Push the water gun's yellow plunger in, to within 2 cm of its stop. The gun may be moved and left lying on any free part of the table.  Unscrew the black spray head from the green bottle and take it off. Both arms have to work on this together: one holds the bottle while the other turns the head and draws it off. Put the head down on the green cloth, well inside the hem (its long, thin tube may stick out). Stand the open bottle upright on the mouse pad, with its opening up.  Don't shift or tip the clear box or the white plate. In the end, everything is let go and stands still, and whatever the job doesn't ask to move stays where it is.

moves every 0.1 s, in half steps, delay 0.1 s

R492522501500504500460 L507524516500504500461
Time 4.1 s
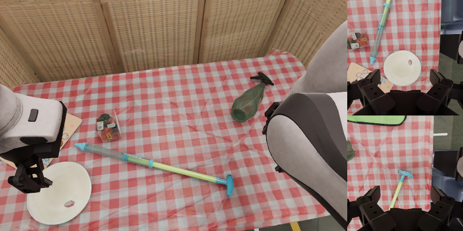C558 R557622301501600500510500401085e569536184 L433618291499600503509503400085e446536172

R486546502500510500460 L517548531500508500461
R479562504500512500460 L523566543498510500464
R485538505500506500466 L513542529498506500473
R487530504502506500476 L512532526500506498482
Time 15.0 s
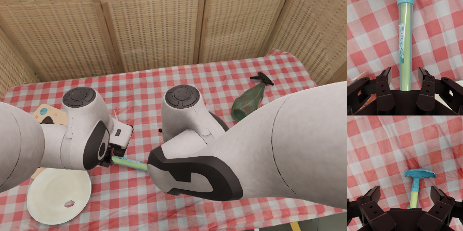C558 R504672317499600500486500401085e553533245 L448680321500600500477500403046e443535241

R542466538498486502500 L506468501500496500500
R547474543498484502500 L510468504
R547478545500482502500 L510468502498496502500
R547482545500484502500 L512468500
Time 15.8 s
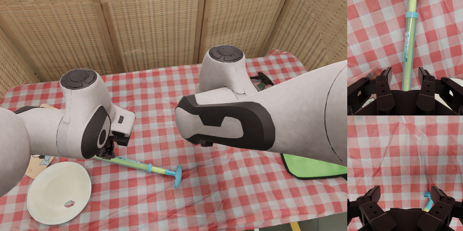C558 R524663335496600498512499401085e558532246 L452668323499600500484500401046e444532232

R547496547497482504500 L514476511499490504539
R549496547498482502500 L512480510499490504536
R548496549500482502500 L512482512499488504528
R546496549500480502500 L510486510499488504519
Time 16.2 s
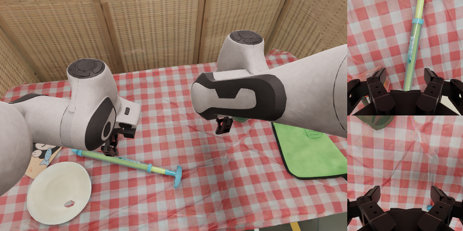C558 R535662345495600496525498403085e561535251 L455663325497600500491500400070e444531231

R549498547499482504500 L510488512499490504510
R550498549497482504500 L512490512499490506500
R548496549497482504500 L512492514497490506500
R546494549498482502500 L510492514499490504500
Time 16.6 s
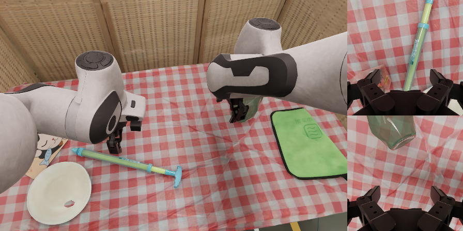C558 R546662356494600495539498408085e563537258 L458661327495600499499499400085e445531231

R546496549500482502500 L508492514499490504500
R551496547500480502500 L508494512499488504500
R551498547498482502500 L512494512499488504500
R548496549498482502500 L512496514499490504500
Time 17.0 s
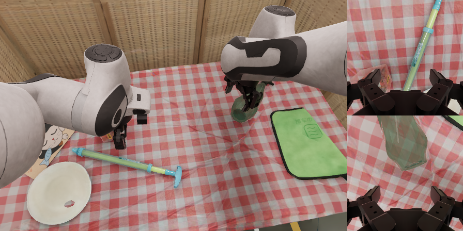C558 R556661365493600494551498414085e567541265 L460659330494600499507499400084e445532233

R548496551498480502500 L508496512499490506500
R548496549499482504500 L508494514499490504500
R550498549499484504500 L510494514499490504500
R550500549500482502500 L508494514499488504500
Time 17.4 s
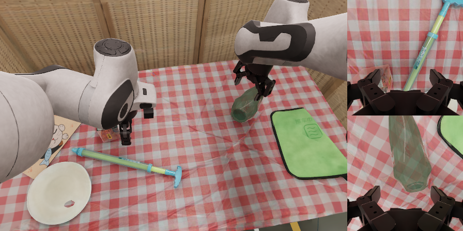C558 R567660376492599492563499422085e570547272 L462658333492600498515499401084e446533236

R546502549498482502500 L510496514499488506500
R548506549498484502500 L510496514499490504500
R550508549498486502500 L510494514499490504500
R547510545498488502500 L508494512499490504500
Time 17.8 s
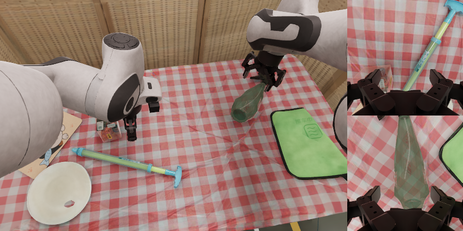C558 R577662386492599490572499431085e575555279 L465657336490599497523499403084e447534238

R527506529500492500500 L505496507499494504500
R518506524500494500500 L503498507499496504500
R519506522500494500500 L501498506500494502500
R522510524500494500500 L503496507500494502500
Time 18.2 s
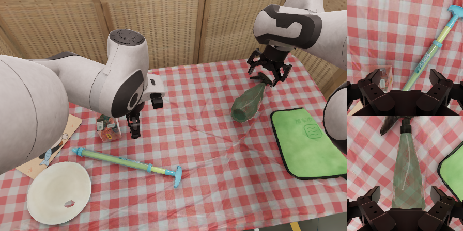C558 R583663392492599490576500435085e577562285 L466657337488599496527500404084e448535239

R521508518 L503498505
R512504512498498500500 L504498503500496502500
R508500512498496500500 L501498504
R512504512 L501498504
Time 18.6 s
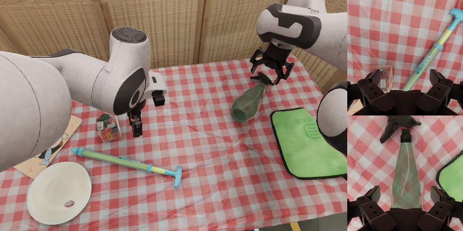C558 R587665395492599489578500437085e579566288 L467657338488599496530500405084e448535240

R512504510 L501498504500498502500
R510502510500498500500
R508502510 L500498502499498504500
R505502507
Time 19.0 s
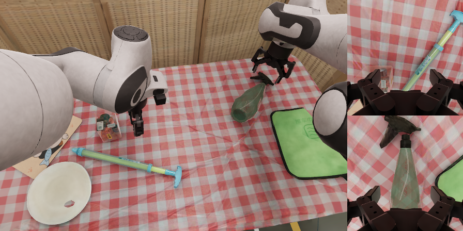C558 R589666397492599489579500439085e580570289 L467656339488599496531500405084e448535241

hold
hold
hold
hold
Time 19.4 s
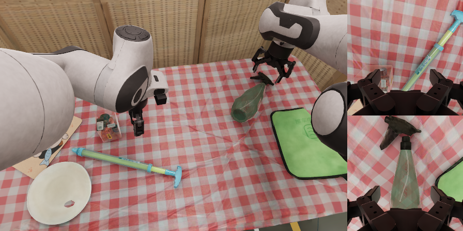C558 R590666398492599489579500439085e580571290 L467656339487599496531500405084e448535241

hold
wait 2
R497528495
R495558493
R495568495
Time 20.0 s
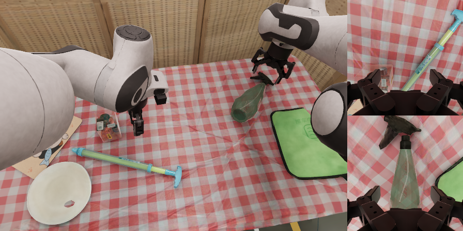C558 R589669397492599488579499439085e580571290 L467656339487599495532500405084e448535241

R496556497502502500500
R498538498
R499536496
R498536498
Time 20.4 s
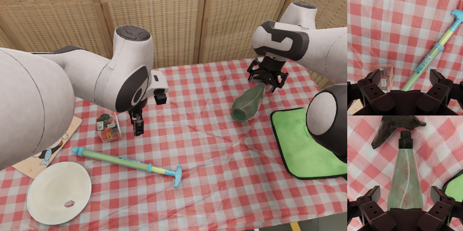C558 R589681396492599488579499438085e580574292 L467656339487599495532500405084e448535241

R498528498
R498518500
R498516500
R498516500
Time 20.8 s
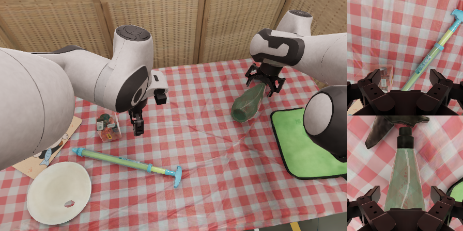C558 R588686395492599489579500438085e580576293 L467656339487599495532500405084e448535241

R498516500
R498514500
R498514500
R500510500500502500460
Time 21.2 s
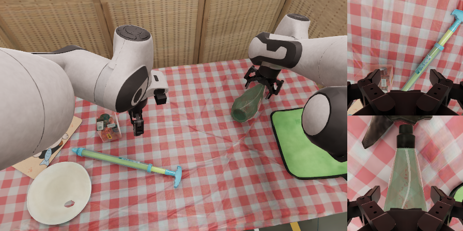C558 R588689395491599489579500438085e580577293 L467656339487599495532500405084e448535241

R500504500500502500460
R502500502500502500460
R500500502500502500460
R500502500500500500460
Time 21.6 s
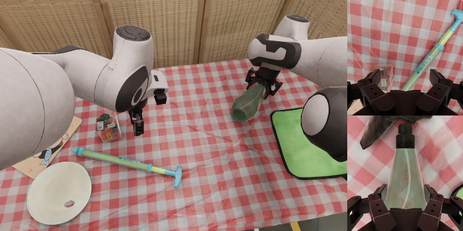C558 R588689395491599488578499438058e580578293 L467656339487599495532500405084e448535241

R500504500502500500460
R500506500502500500460
R500506500502500500460
R500506500500500500460
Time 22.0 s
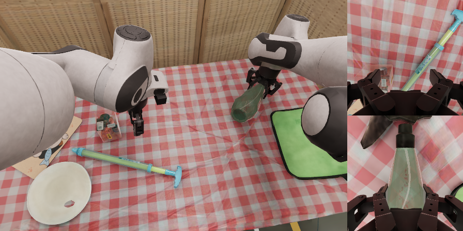C558 R588689395491599489578500438052e580577293 L467656339487599495532500405084e448535241

R500506500
R500506500
R500506500
R500506500
R500506500
R500506500
R500506500
R500506500
R500506500
R500506500
R500506500
R500506500
R495468495500502500490
R487430492500504500490
R462434475500512500490
R442468461500518502490
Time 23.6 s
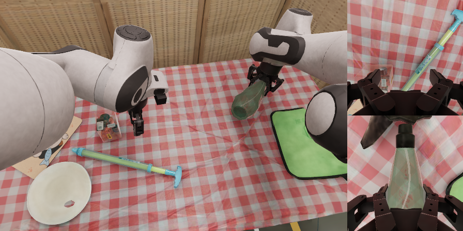C558 R586681394491599489576499436051e579573291 L467656339487599495532500405084e448535241

R435508456500520500490
R442506461502520500490
R444490462502520500490
R440492459502520500490
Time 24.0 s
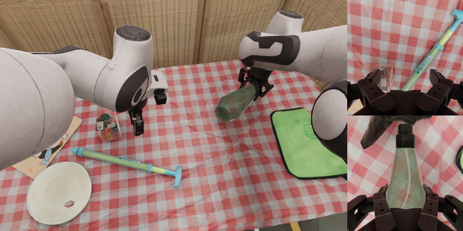C558 R574680386490599490567499425051e575563286 L467656339487599495532500405084e448535241

R462500475500512500490
R462500475500512500490
R458496472500518500490
R438496459502520500490
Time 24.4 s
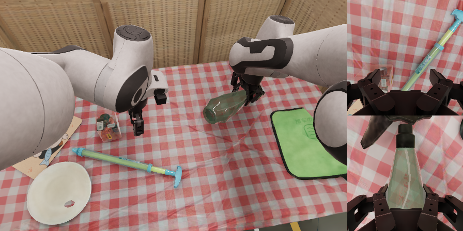C558 R564680380489599491558499418051e571558282 L467656339487599495532500405084e448535241

R454496474502512500490
R464498475502512500490
R460498471500518502490
R438498459500520500490
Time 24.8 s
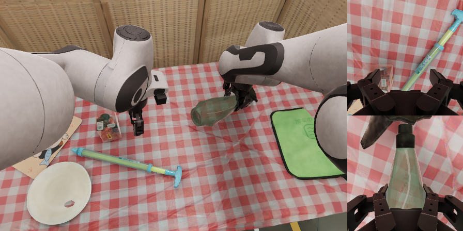C558 R555680374488599493548499412051e567553279 L467656339487599495532500405084e448535241

R456496474502512500490
R465500478502512500490
R468506474500516500490
R455506468500514500490
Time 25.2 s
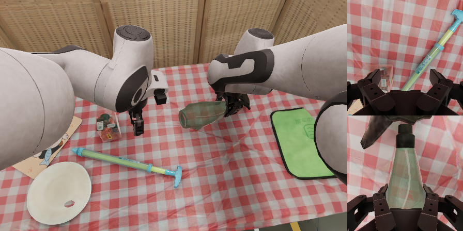C558 R545680368487599494538499408051e564550275 L467656339487599495532500405084e448535241

R461500479502510500490
R488510490502506500490
R499520496
R494526497
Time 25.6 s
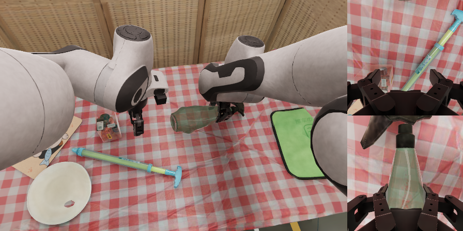C558 R539682364487599495533500406051e561549274 L467656339487599495532500405084e448535241

R492516499500502502490
R496508501
R498508502
R500514502
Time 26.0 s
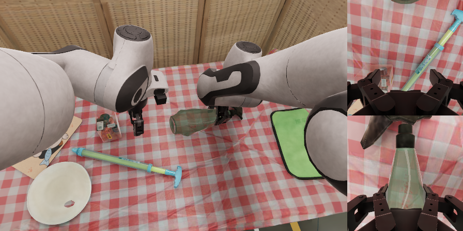C558 R539686363487599495532499405051e561550276 L467656339487599495532500405084e448535241

R498514502
R498512502
R498506502
hold
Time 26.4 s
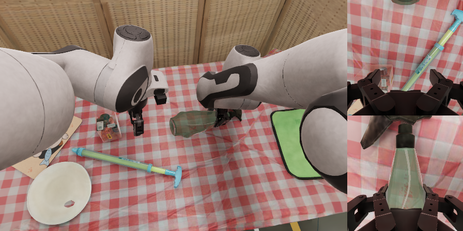C558 R538689363487599495532499405051e561552277 L467656339487599495532500405084e448535241

hold
hold
hold
R500498502500502500534
R500498502500500500534
